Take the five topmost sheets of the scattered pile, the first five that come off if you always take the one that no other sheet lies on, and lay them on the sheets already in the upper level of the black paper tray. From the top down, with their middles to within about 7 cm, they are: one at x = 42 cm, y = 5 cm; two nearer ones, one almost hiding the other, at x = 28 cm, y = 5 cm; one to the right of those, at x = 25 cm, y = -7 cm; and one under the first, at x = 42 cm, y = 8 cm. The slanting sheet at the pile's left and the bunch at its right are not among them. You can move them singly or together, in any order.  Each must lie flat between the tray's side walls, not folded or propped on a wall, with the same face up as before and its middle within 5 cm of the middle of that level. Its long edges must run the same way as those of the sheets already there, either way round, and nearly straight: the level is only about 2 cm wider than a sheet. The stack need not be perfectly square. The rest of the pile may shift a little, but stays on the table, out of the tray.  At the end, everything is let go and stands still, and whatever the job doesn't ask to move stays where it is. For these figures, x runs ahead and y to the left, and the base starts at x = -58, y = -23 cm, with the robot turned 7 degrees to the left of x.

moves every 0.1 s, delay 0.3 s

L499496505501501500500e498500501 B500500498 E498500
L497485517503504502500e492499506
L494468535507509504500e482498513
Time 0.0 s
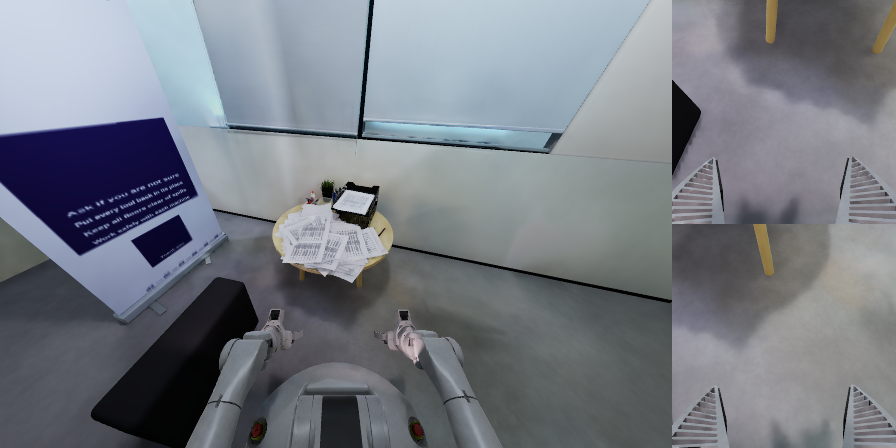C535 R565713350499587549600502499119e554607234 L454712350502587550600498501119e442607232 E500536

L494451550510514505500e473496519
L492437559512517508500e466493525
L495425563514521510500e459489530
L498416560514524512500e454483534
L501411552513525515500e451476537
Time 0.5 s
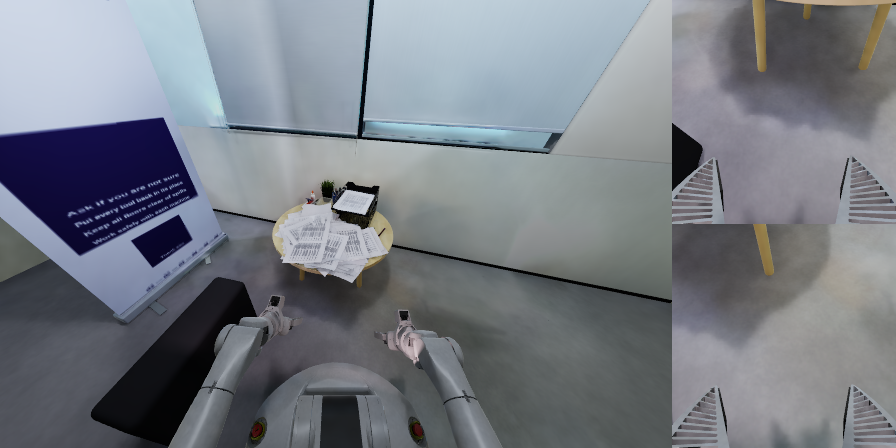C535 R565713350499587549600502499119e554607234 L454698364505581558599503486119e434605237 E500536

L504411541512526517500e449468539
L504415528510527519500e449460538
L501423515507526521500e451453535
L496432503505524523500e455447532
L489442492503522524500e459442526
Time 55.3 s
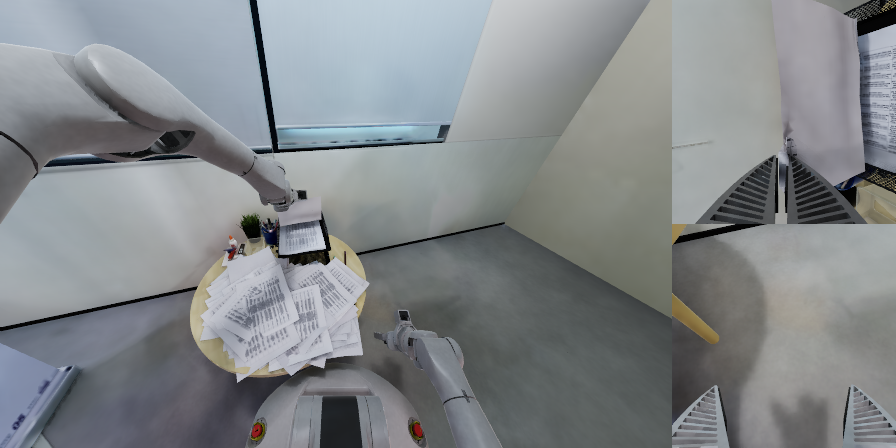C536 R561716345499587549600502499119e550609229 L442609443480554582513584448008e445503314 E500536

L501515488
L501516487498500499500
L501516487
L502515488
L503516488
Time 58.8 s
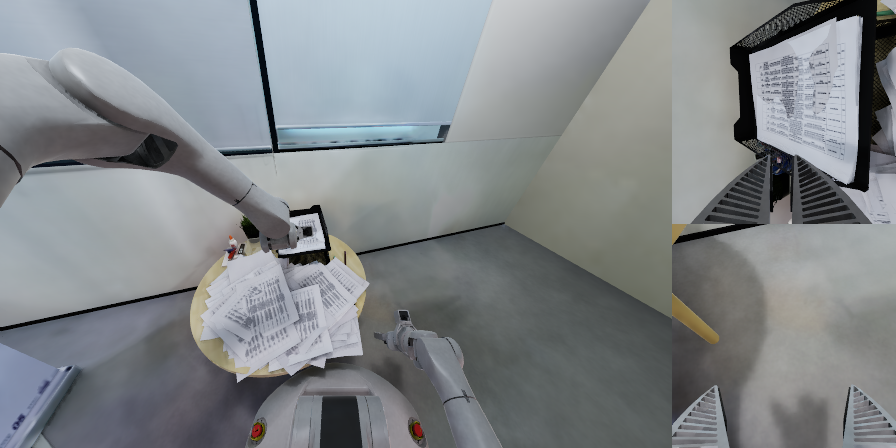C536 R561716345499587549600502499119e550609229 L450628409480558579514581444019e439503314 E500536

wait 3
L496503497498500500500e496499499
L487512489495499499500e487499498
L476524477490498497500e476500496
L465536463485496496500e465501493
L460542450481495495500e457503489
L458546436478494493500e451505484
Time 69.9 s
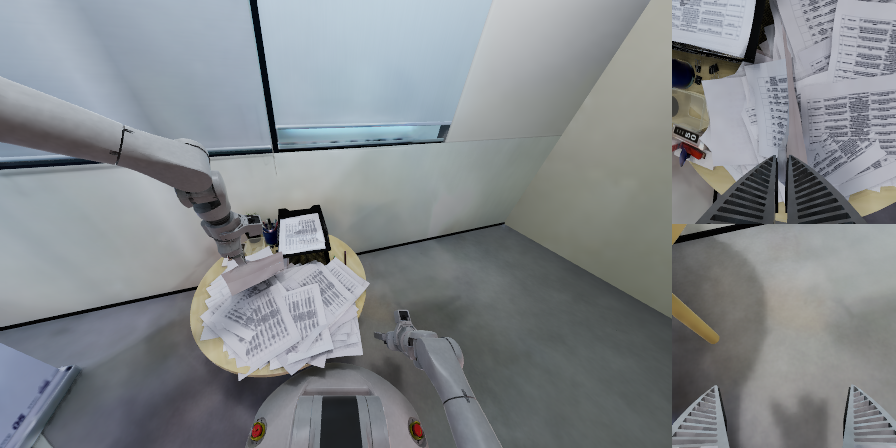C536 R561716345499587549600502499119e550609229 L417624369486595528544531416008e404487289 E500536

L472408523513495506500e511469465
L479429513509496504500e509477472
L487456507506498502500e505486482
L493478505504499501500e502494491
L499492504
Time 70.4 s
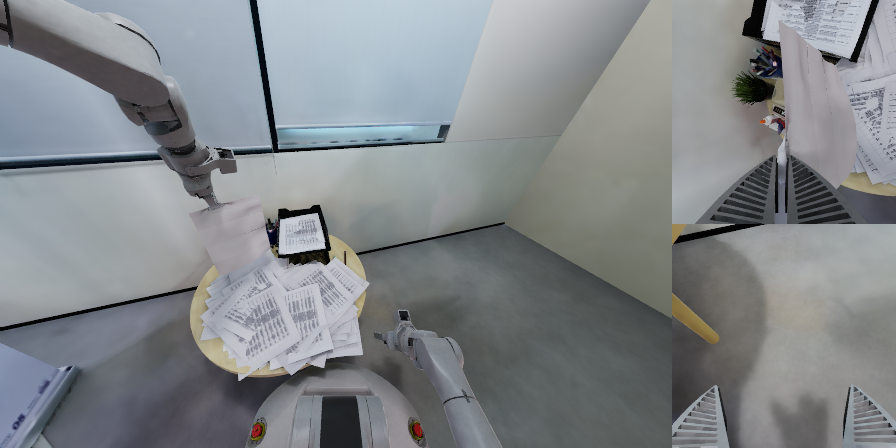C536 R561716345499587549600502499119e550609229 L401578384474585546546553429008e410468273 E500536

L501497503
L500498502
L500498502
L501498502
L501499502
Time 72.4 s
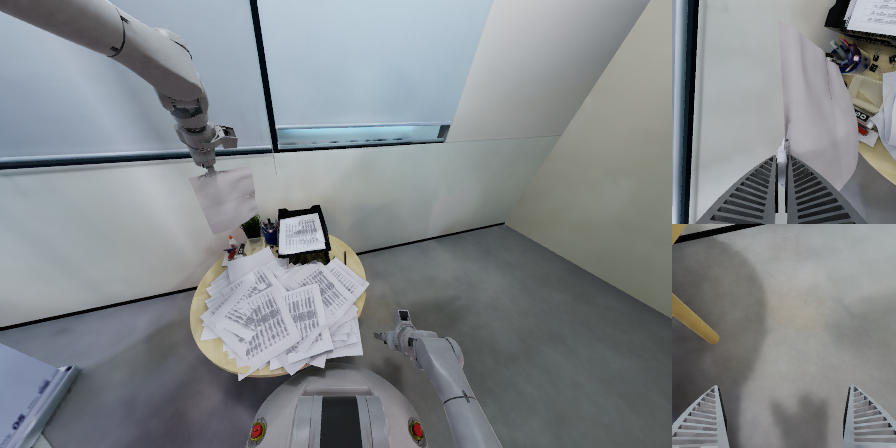C536 R561716345499587549600502499119e550609229 L387565421460571558540571441008e430474294 E500536

L551507564508511506500e538549530
L562510559507512504500e537549524
L569512551507512503500e535549519
L571514541506512502500e532547513
L571515533506512501500e529542508
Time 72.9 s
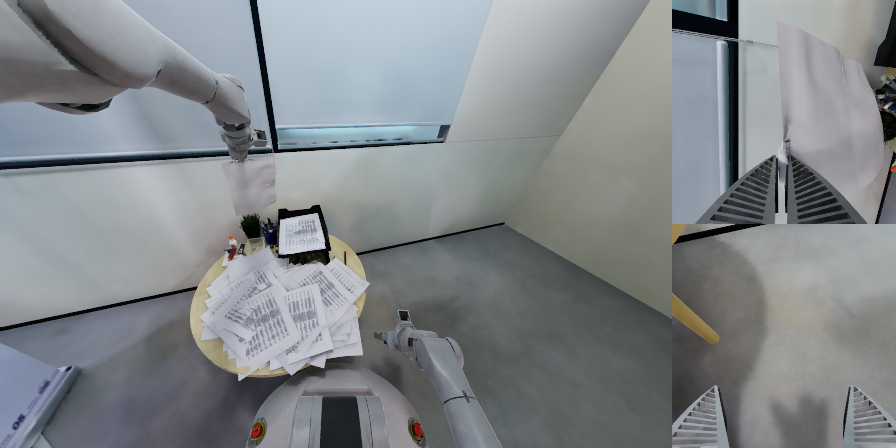C536 R561716345499587549600502499119e550609229 L403564455462557573524582448008e448494310 E500536

L565513525505511501500e525537505
L556512517504509500500e520531502
L542509511503507500500e514523501
L527505506502504500500e508514500
L512503503e503507500
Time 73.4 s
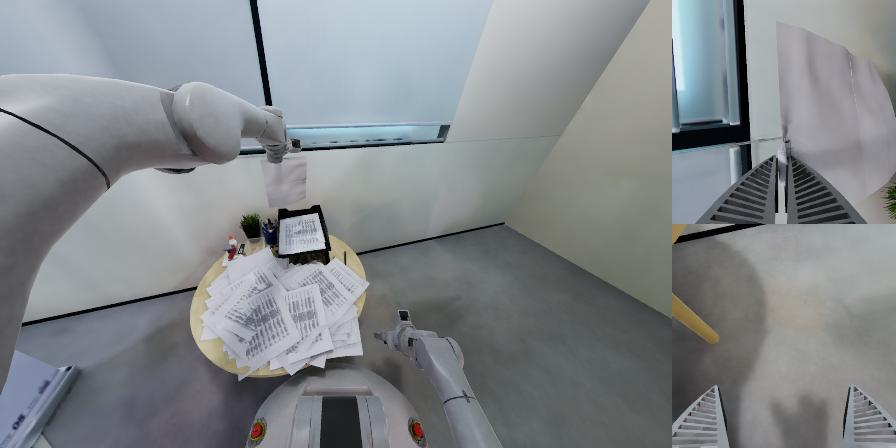C536 R561716345499587549600502499119e550609229 L435568473475547585512588454008e462513316 E500536

L502501501
L492503499
L493502498
L495502499
L496499499
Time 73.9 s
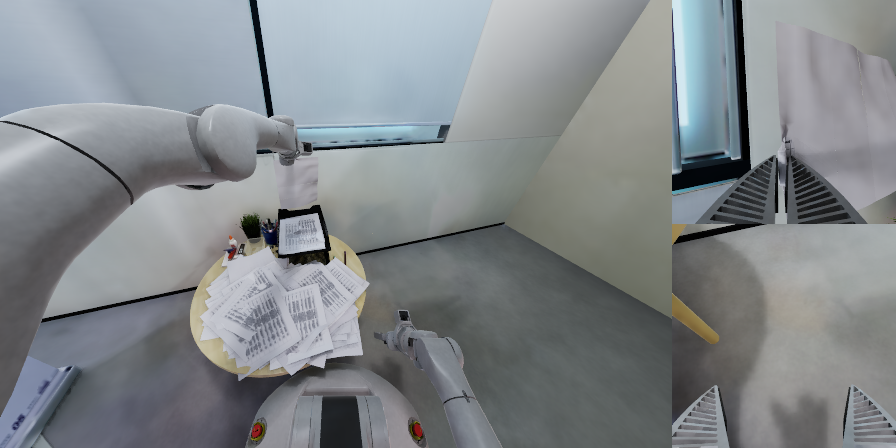C536 R561716345499587549600502499119e550609229 L446569475481545587510589456008e465519316 E500536

L498500500
hold
hold
hold
hold
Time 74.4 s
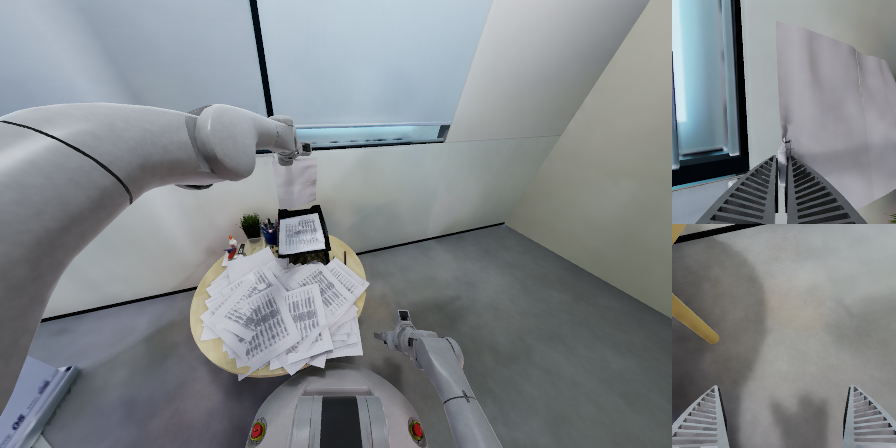C536 R561716345499587549600502499119e550609229 L444570475480545587511589456008e465519316 E500536

L501507499
L501513499
L501516500
L501516500
L501514501e498507501
L501514501
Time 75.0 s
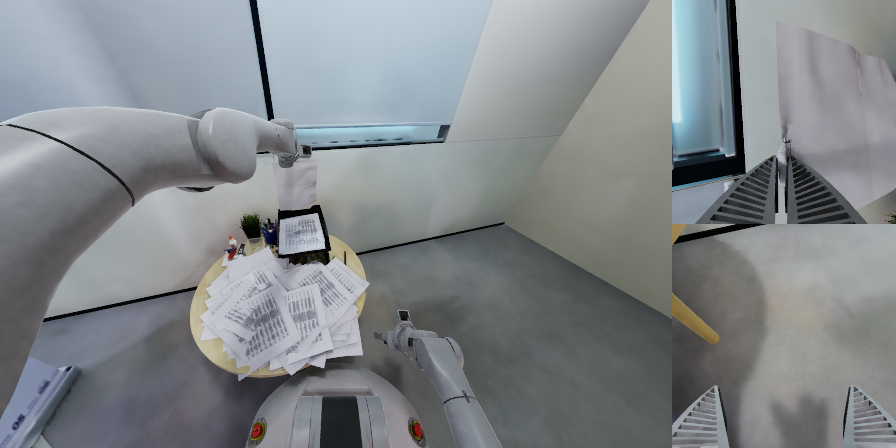C536 R561716345499587549600502499119e550609229 L444573475480545587510589456008e465520316 E500536

L491518499
L495517498499498500500
L498514500e508526498
L501516499499499500500
L505515494
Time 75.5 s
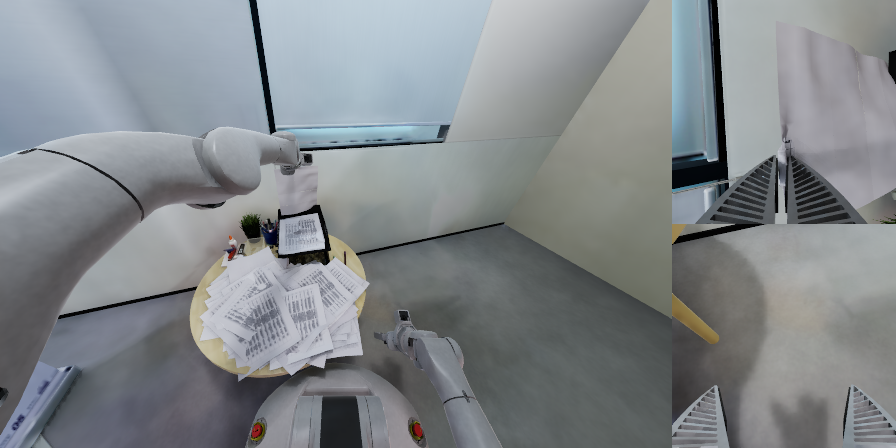C536 R561716345499587549600502499119e550609229 L445580475479546587510589456008e465525317 E500536

L505510490498500499500
L504508488e478448503
L499499487e478454501
L496498488
L498501488500500500500
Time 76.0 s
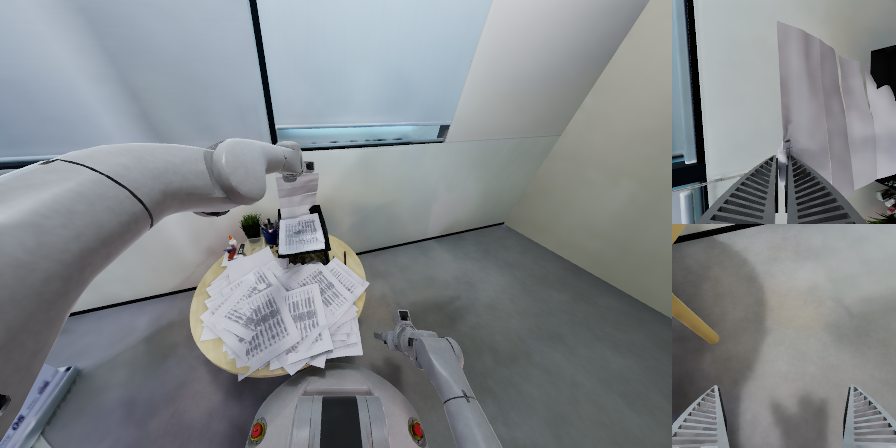C536 R561716345499587549600502499119e550609229 L447588472479548585511588453008e466527316 E500536

L500503488499500499500
L500503488
L499500493
L499502494
L500504492
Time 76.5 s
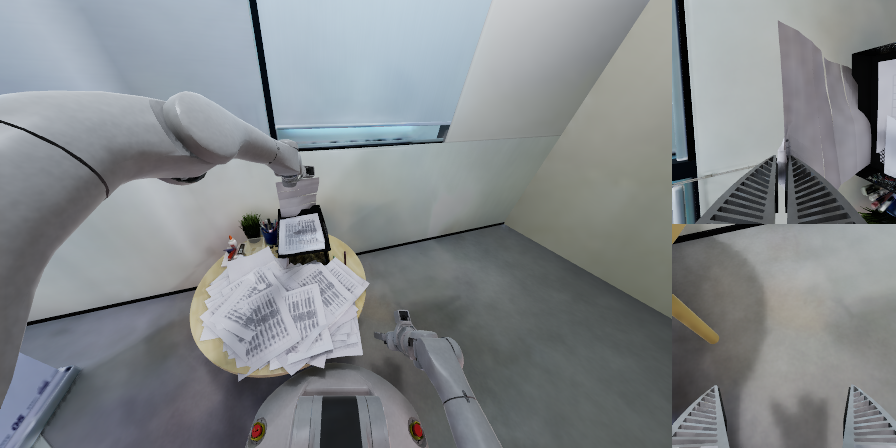C536 R561716345499587549600502499119e550609229 L447591465479549585511587452008e459513316 E500536

L501507490499499499500
L500507490
L500507490
L500508490
L500507490499500500500
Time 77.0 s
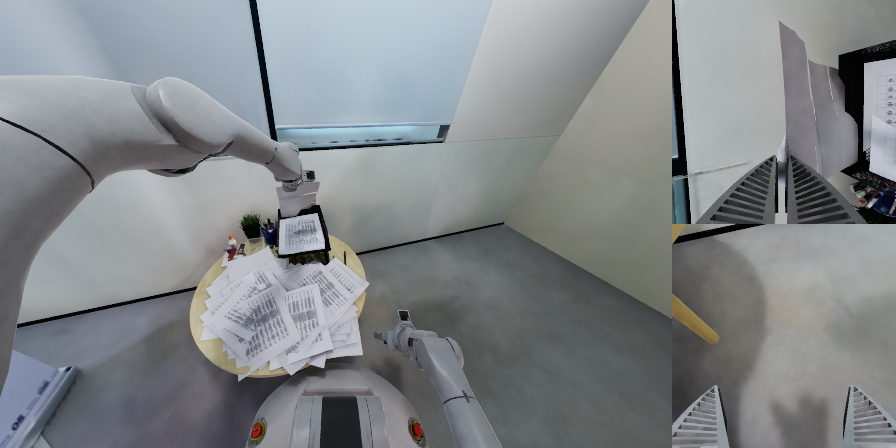C536 R561716345499587549600502499119e550609229 L448594461479550584511587452008e456509316 E500536

L500507490
L500507490
L500508490
L501508490499499499500
L501508490
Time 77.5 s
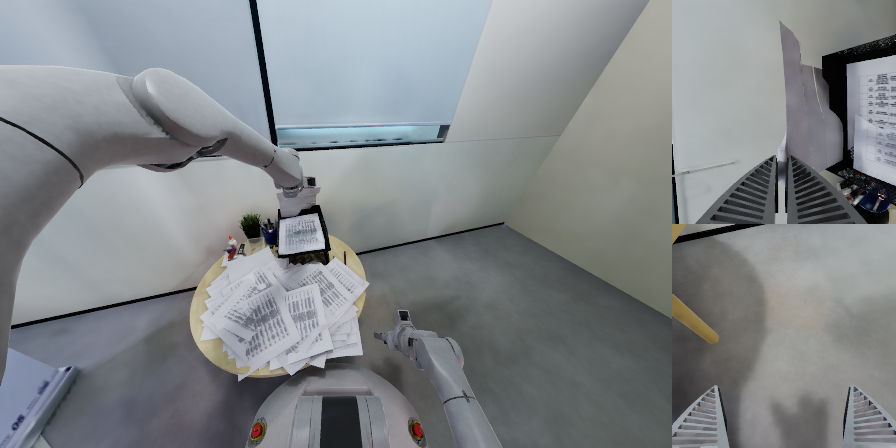C536 R561716345499587549600502499119e550609229 L449599456480551584511586450008e455507316 E500536

L500507490
L500508490
L500508490499500499500
L501508490
L501508491
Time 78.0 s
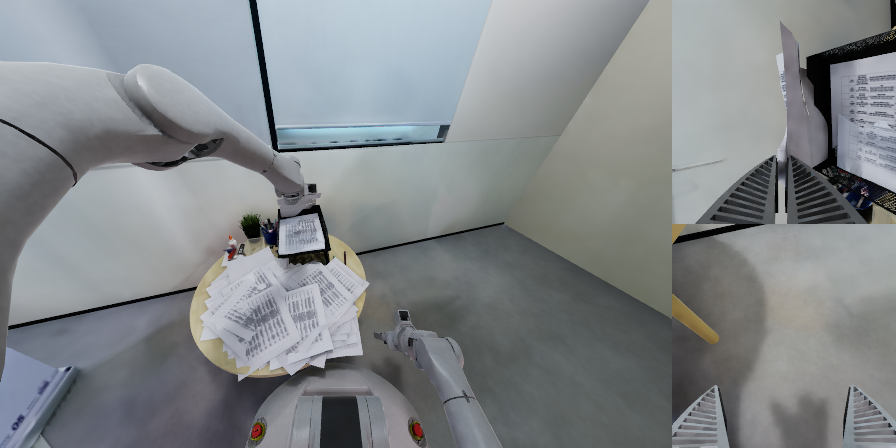C536 R561716345499587549600502499119e550609229 L450605450480552583511586449008e453506315 E500536

L501509491
L500510490499499499500
L500512489
L501511490
L501512489
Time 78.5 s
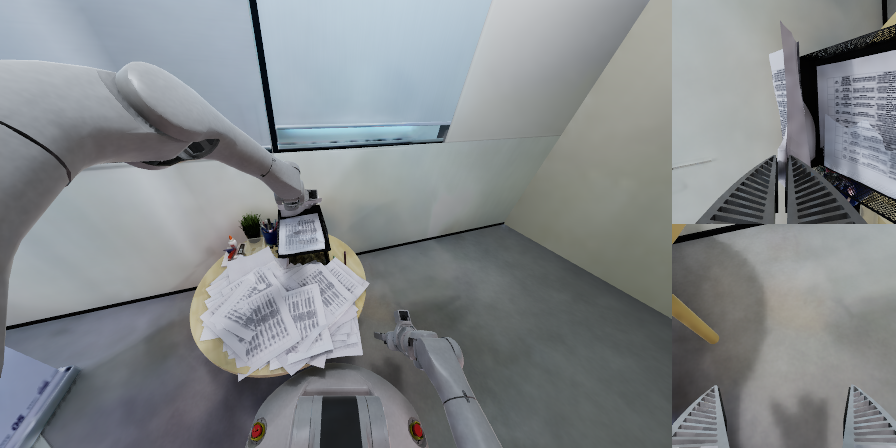C536 R561716345499587549600502499119e550609229 L452609446480553583512585448008e451506315 E500536

L501512489499499500500
L500512489
L501511490
L501512490499500499500
L500512490
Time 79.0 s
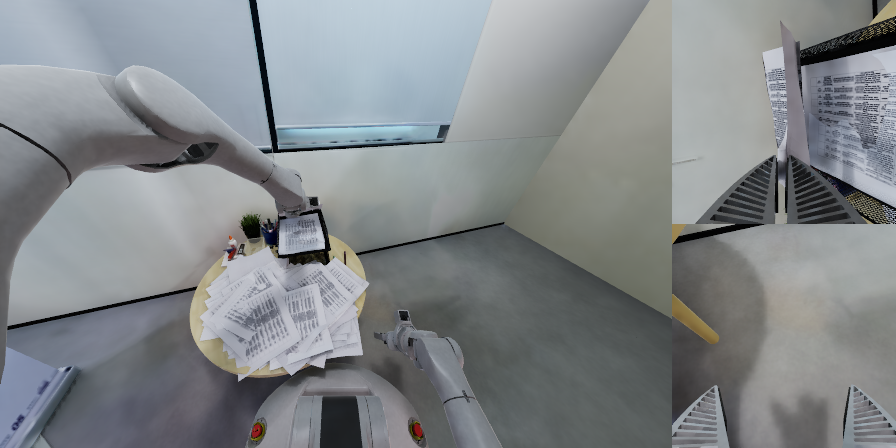C536 R561716345499587549600502499119e550609229 L452614440480554582512584448008e451507316 E500536

L501512490
L502513490499500499500
L502513490
L502512490499499499500
L502513490
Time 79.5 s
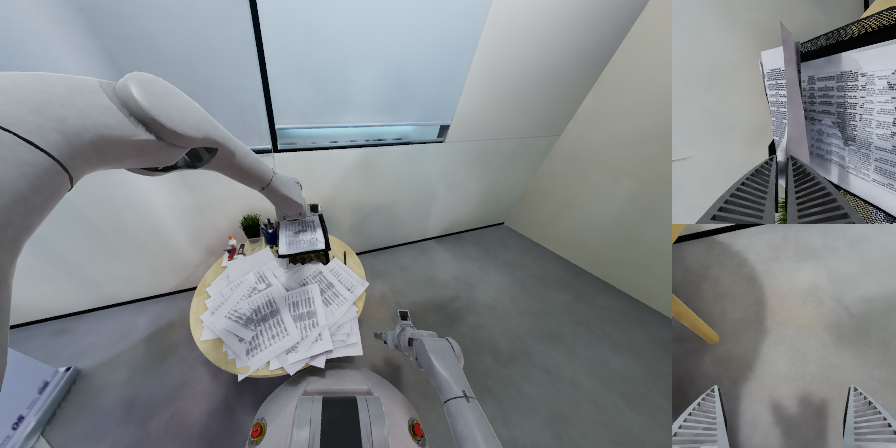C536 R561716345499587549600502499119e550609229 L453620436480555581512584446008e450508316 E500536

L502512490
L501513489499500500500
L501513490
L500512490499499499500
L500512490
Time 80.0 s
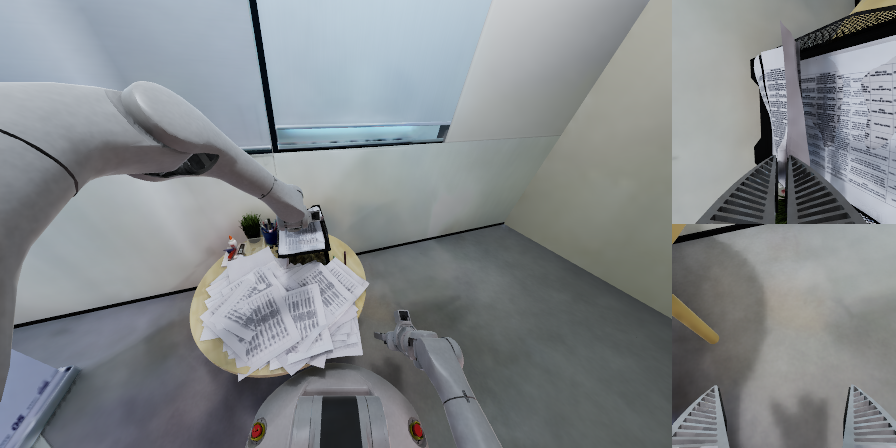C536 R561716345499587549600502499119e550609229 L455626431480556580513583445008e449510317 E500536

L500512490499499499500
L501513489
L501513490499500500500
L501513490
L501512490499500499500
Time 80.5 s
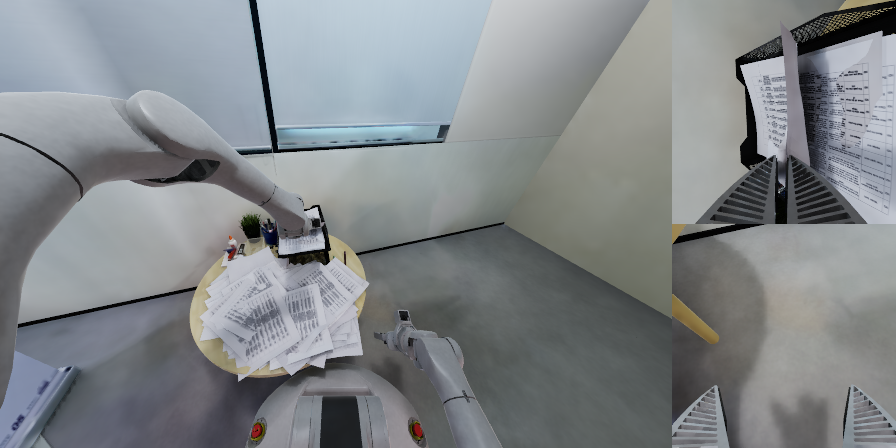C536 R561716345499587549600502499119e550609229 L455631426480557580513582444008e449512317 E500536

L501505488499499499514
L502497488500499499512e500491498
L502490489500500500507
L502491495
L502491495
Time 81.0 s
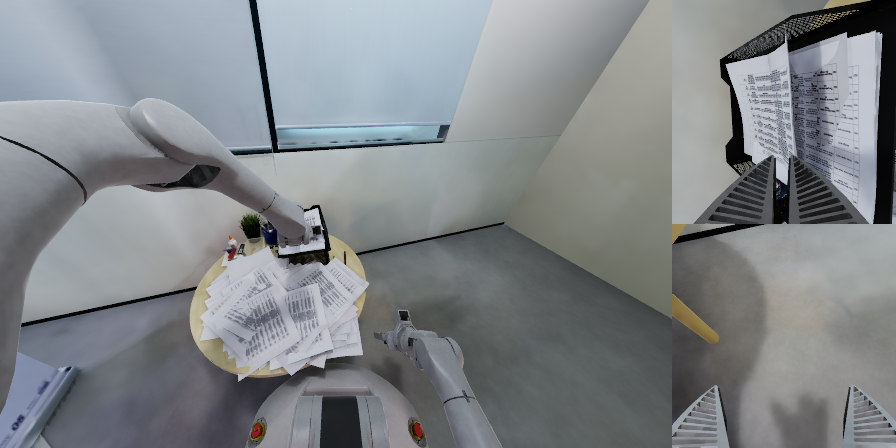C536 R561716345499587549600502499119e550609229 L456636420480559578514581443016e448513317 E500536

L501491492
L501489490
L501488490
L501488489
L501488489
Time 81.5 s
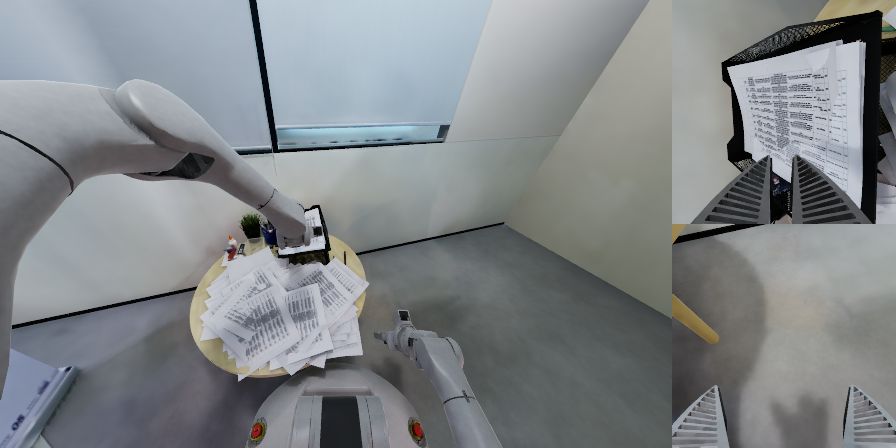C536 R561716345499587549600502499119e550609229 L458633416481559578513581442019e448509316 E500536

L500490492
L499493498
L498496501
L498498501
L499498501
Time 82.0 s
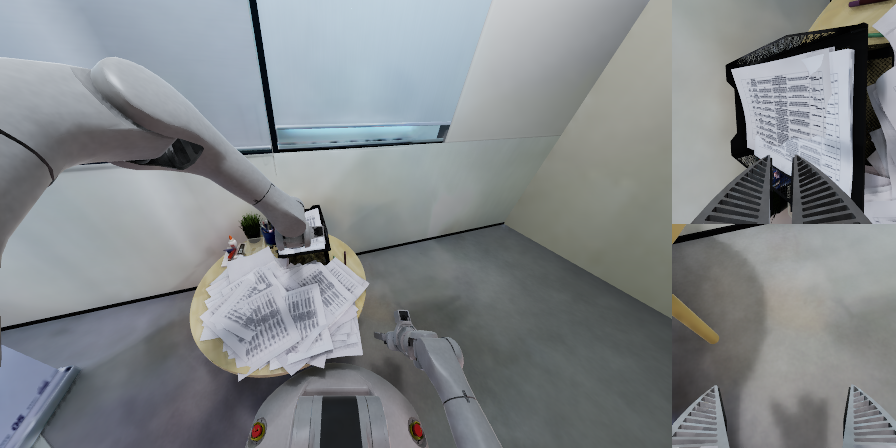C536 R561716345499587549600502499119e550609229 L459629410481559578513581442019e446505315 E500536

L499498501
L499498501
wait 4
L494503497499499500500e496500500
L479511488496497500500e486500499
L459524472490496500500e472499497
L442535454485494499500e458498494
L433542437482492497500e448498489
L435547419479490495500e440501483
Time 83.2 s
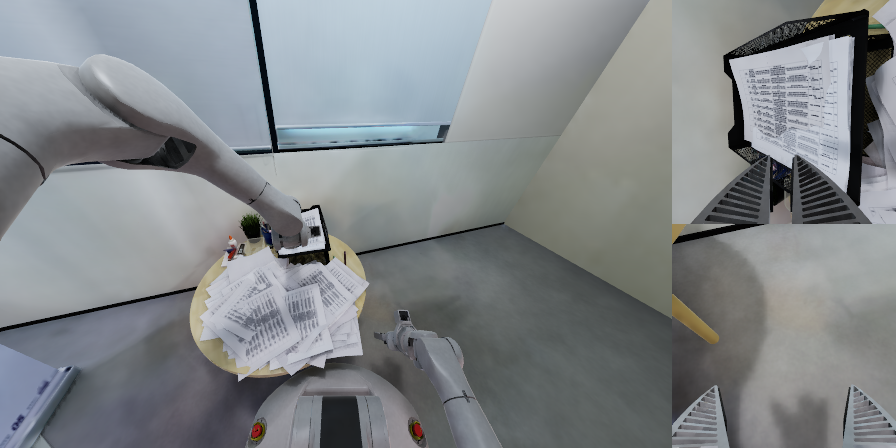C536 R561716345499587549600502499119e550609229 L453631408479562576515578440019e442504314 E500536

L445548402477490492500e436504477
L459547390476490490500e435507470
L479542384476490487500e438510464
L499535385477491485500e443514460
L517526392480492484500e450516459
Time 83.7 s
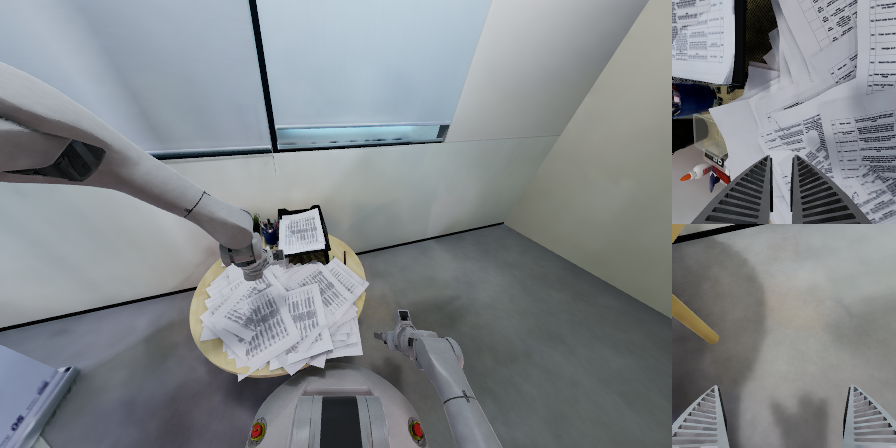C536 R561716345499587549600502499119e550609229 L424653370476585546530552420019e416505307 E500536

L529517404483494484500e459517460
L534509422486495486500e468516465
L531503445490497489500e478513473
L520502467494498493500e487508483
L509501485498499497500e494503492
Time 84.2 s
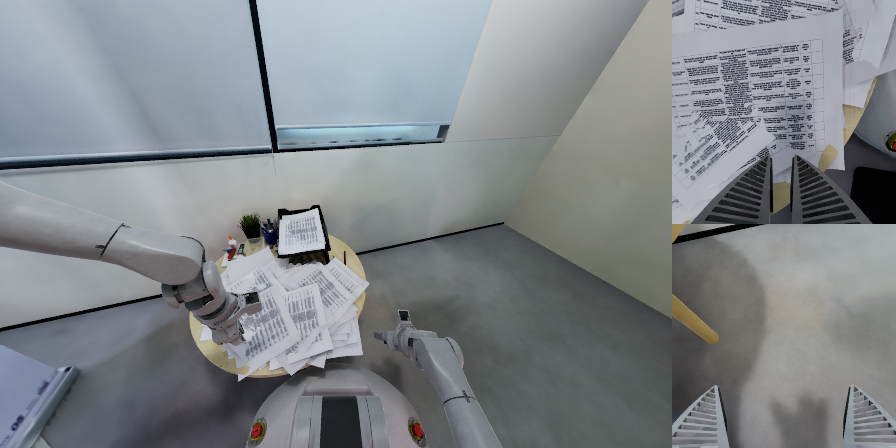C536 R561716345499587549600502499119e550609229 L428668317496599511548512413019e392512290 E500536

L502500496
hold
hold
hold
hold
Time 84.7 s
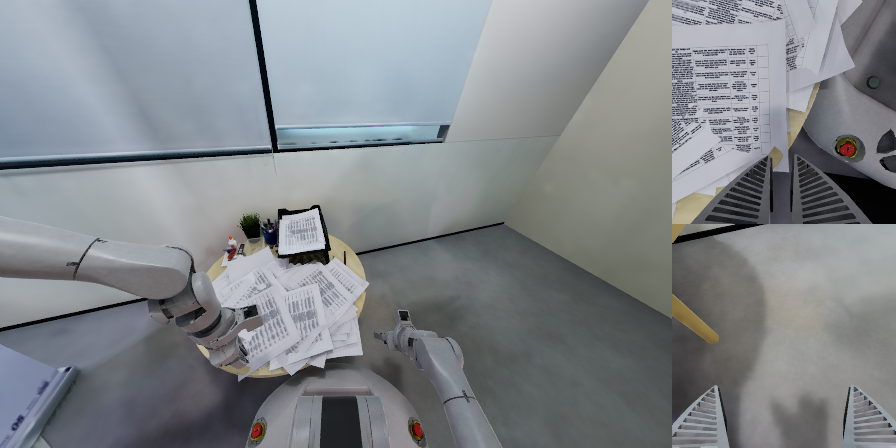C536 R561716345499587549600502499119e550609229 L434668306503600504551501414019e387515283 E500536

L501506499
L500512499
L499516499500499500500
L499516499
L500512498e499511502
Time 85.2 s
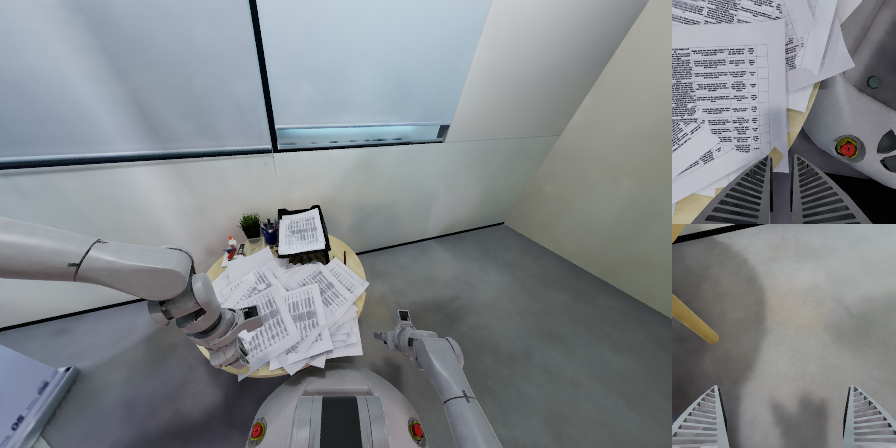C536 R561716345499587549600502499119e550609229 L435669305504600504551502414019e387516283 E500536

L499512498e499512501
L497516495499498500500
L498517495
L500517497
L500512498
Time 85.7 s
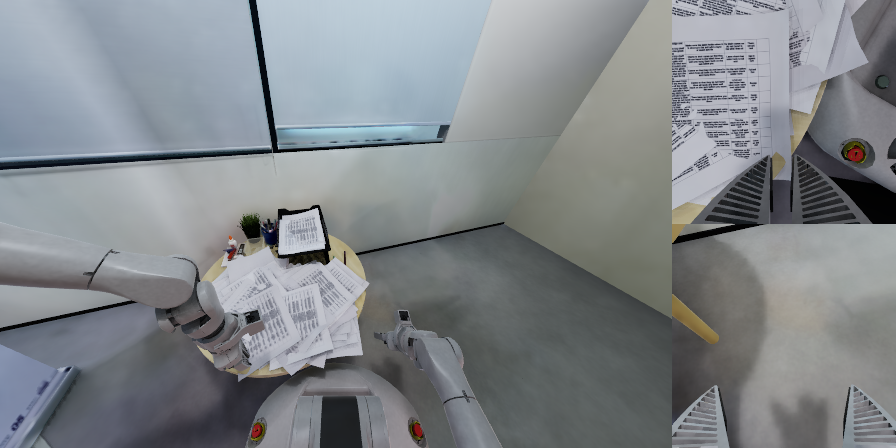C536 R561716345499587549600502499119e550609229 L434675306503600505551502414019e388520286 E500536

L500512498
L500514501
L500514500
L500512499
L501510500
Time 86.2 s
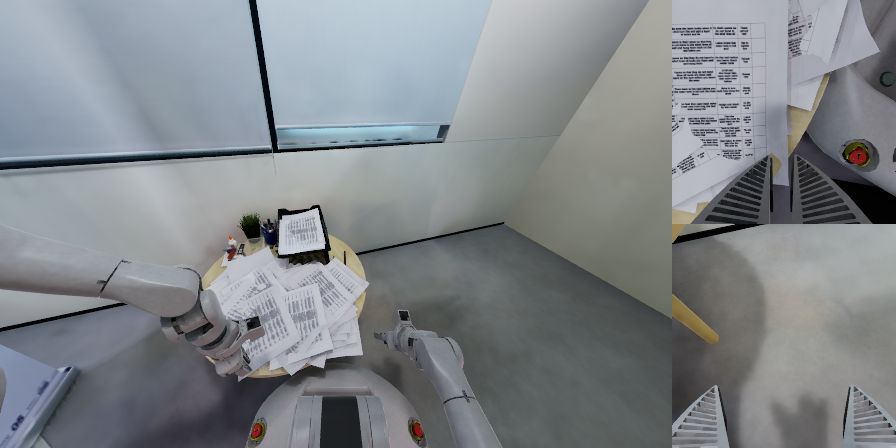C536 R561716345499587549600502499119e550609229 L434682305504600504553501415019e389524288 E500536

L501506501500500501495
L501502500500500500495
L500501499500500500495e498502498
L500501499500500500495
L500501498500500500495
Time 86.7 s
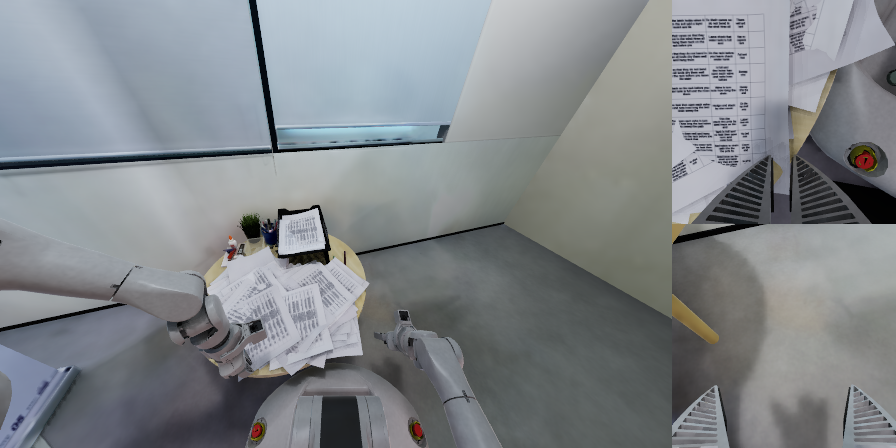C536 R561716345499587549600502499119e550609229 L434686305503600504553502415016e391527291 E500536

L499501498500500500495
L500500499500500500495
L501500500500500500495
L500500500500500500495
L500500499500500500508
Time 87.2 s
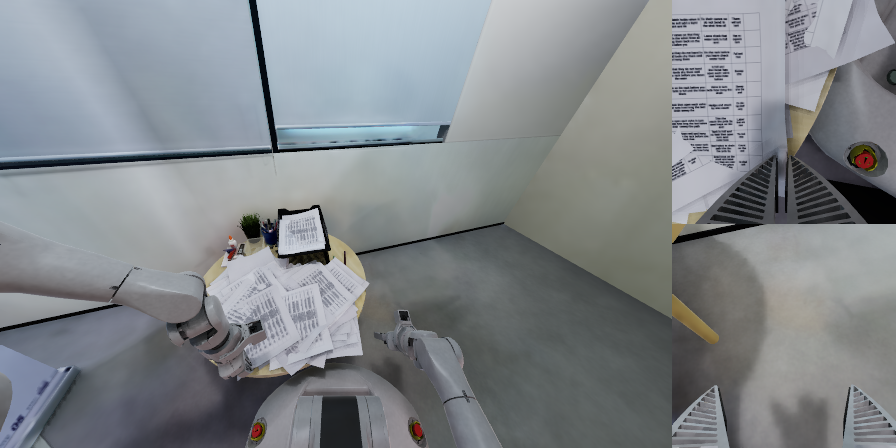C536 R561716345499587549600502499119e550609229 L434686305503600504553502415008e391528291 E500536

L499494500
L499488501
L500484503
L500483503
L500483503
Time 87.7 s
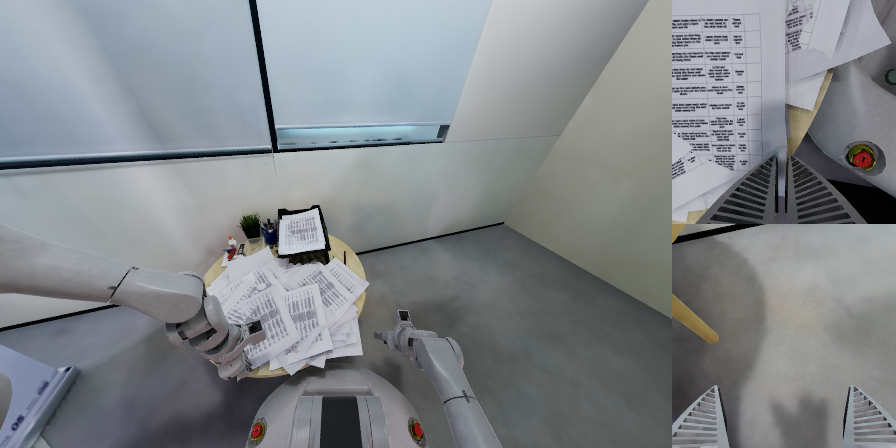C536 R561716345499587549600502499119e550609229 L434685305503600504553502415008e390527290 E500536

L500490503
L500490503
L500487501
L500484503
L500483503
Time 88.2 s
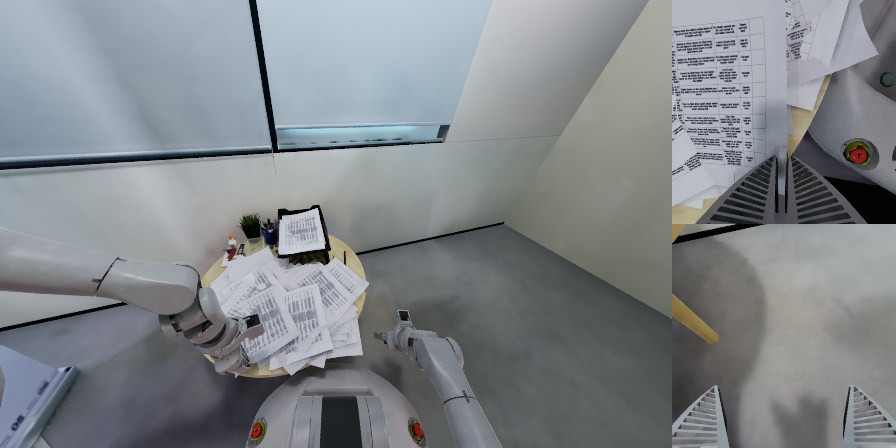C536 R561716345499587549600502499119e550609229 L433679305503600504553502415008e388523286 E500536

L500483503
L500489503
L500496503
hold
hold
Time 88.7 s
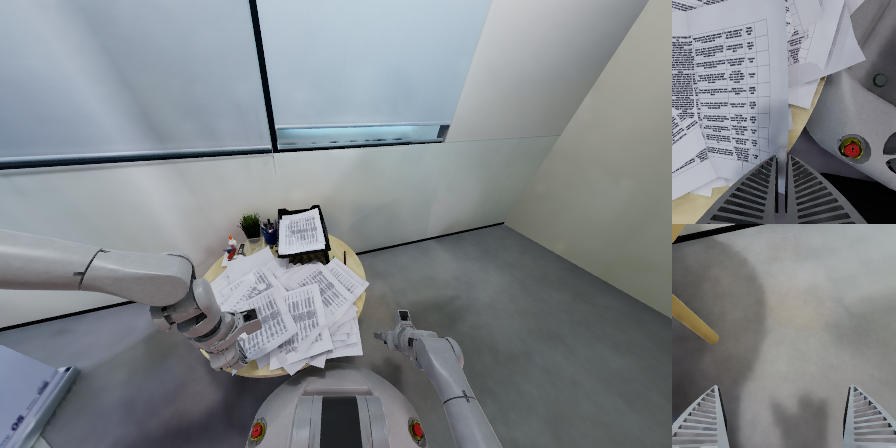C536 R561716345499587549600502499119e550609229 L433672305503600504553502415008e386519282 E500536

hold
L499498503e501498502
L496495510e503493504
L491489522500501501500e506487506
L486482534e508480508
L480475543500501502500e511474508
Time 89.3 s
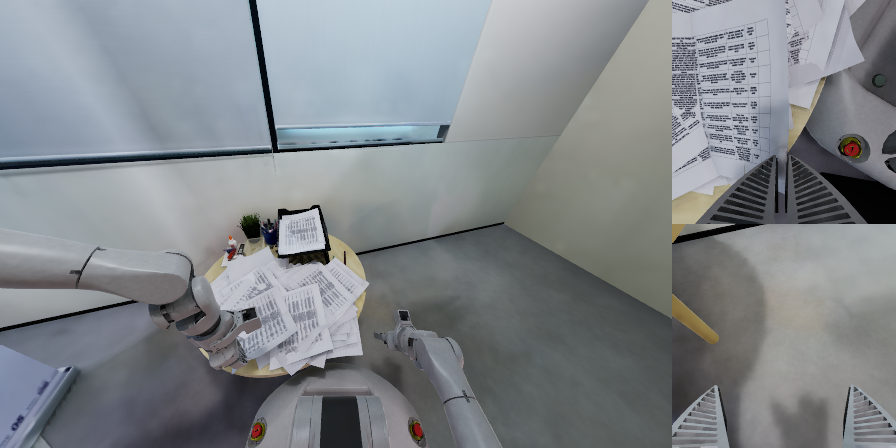C536 R561716345499587549600502499119e550609229 L433671306503600504553501415008e386518282 E500536

L476465553501501502500e513467507
L471454558502501503500e515462505
L468442562502500503500e517457501
L468430564503499503500e519454497
L467420562504498503500e520452492
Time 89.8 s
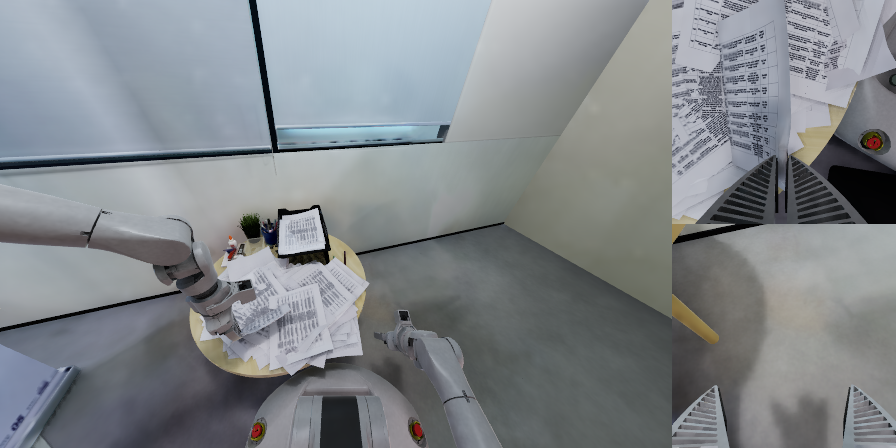C536 R561716345499587549600502499119e550609229 L424660322501600501551501414008e391507285 E500536

L469411557505498503500e521452487
L471404551505497503500e522453483
L475400542505496502500e522456480
L478401533506495502500e521460477
L482406524506495501500e520465476
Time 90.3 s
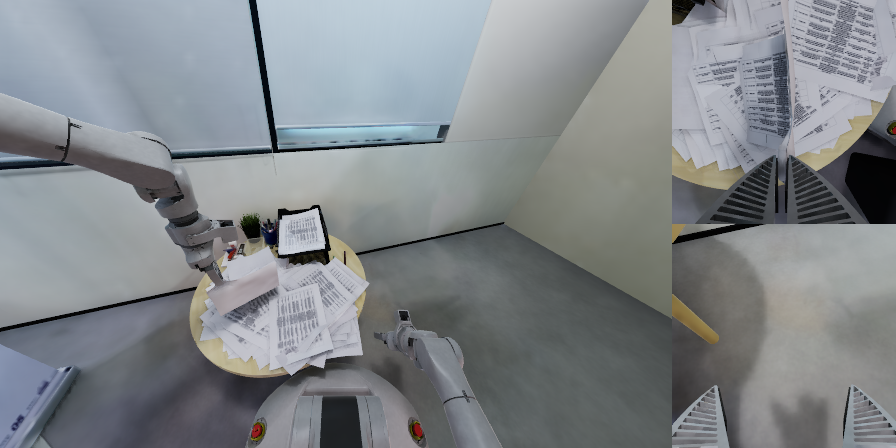C536 R561716345499587549600502499119e550609229 L408625347497600503554505416008e400485282 E500536

L486415516505496501500e518471477
L490428511505497500500e515477479
L494446506504498500500e511483483
L497466504503499500500e507490489
L499485502e503495495
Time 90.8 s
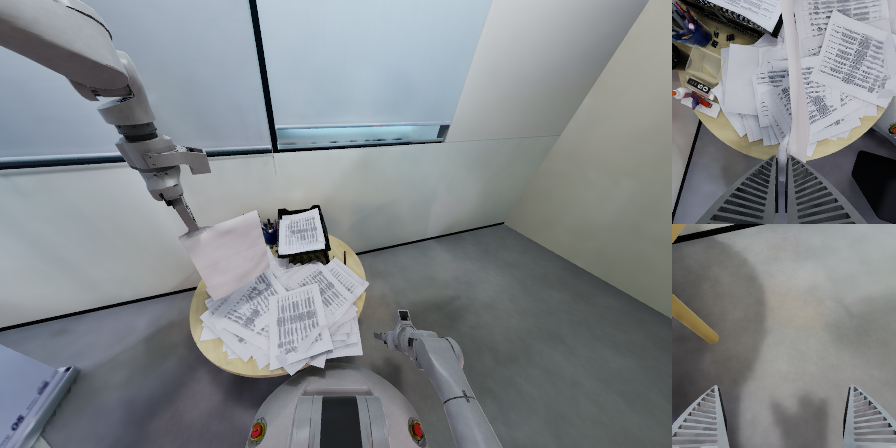C536 R561716345499587549600502499119e550609229 L399582358495599509561511421008e409469272 E500536

L500495501
L501498501
L501498501
L501499501
hold
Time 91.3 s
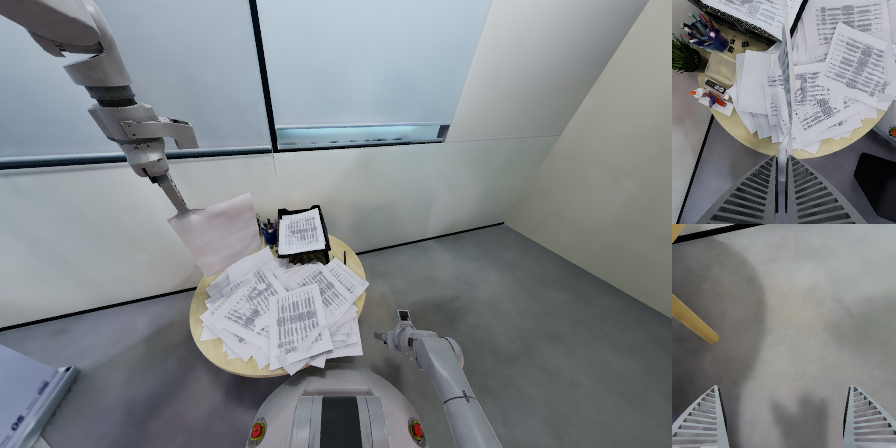C536 R561716345499587549600502499119e550609229 L397570359494599512562513423008e411465268 E500536

hold
hold
L498500505501500501500e503500503
L490500520503499504500e508501512
L478501541506499508500e516504525
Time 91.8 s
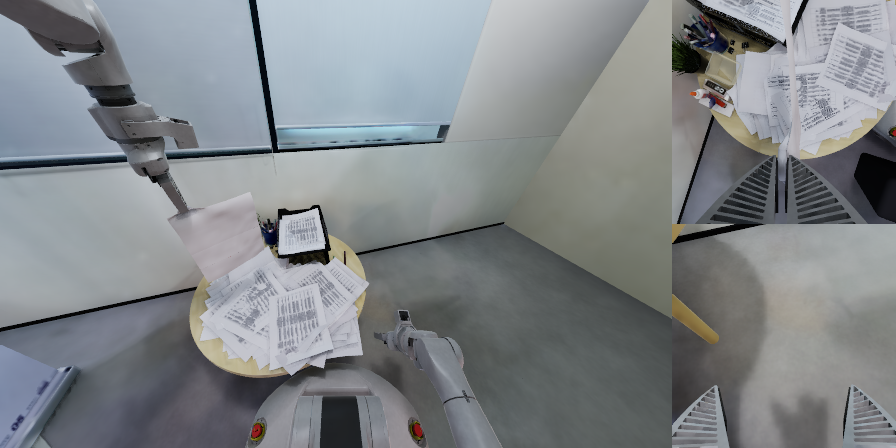C536 R561716345499587549600502499119e550609229 L398570359494599512562513422008e412465269 E500536

L472502560509501511500e523508537
L470501578511502514500e530514546
L474500593513504517500e536522554
L487501606515507518500e542531557
L506502613517511517500e545540557
